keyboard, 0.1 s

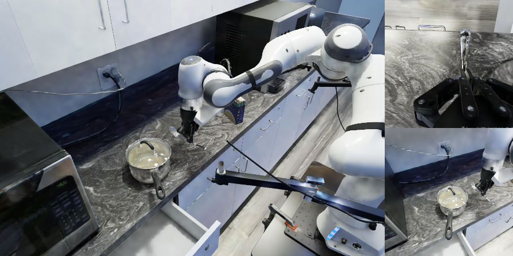R -10 704 822, -1 100 -1, -63 -1 -78, 7. Camera 798, 0 62 79, 100 0 0

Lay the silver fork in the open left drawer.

> x7
